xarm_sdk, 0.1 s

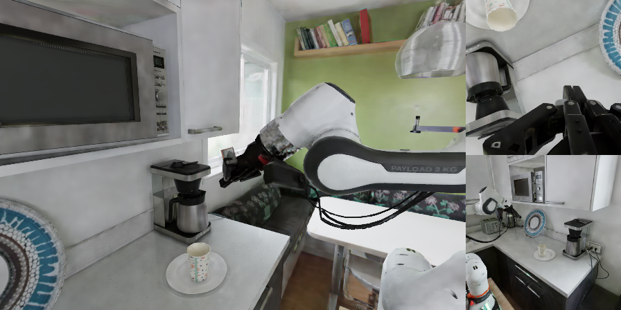R 432 129 423, 75 2 -66, 26 91 32, 0. Camera 113 601 613, 52 -83 -20, -85 -53 1
arm.set_servo_cartesian([432.4, 128.7, 422.6, 154.2, 42.9, 145.9])
arm.set_gripper_position(4)

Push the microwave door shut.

arm.set_servo_cartesian([476.3, 156.8, 482.9, 143.1, 41.9, 133.4])
arm.set_gripper_position(3)
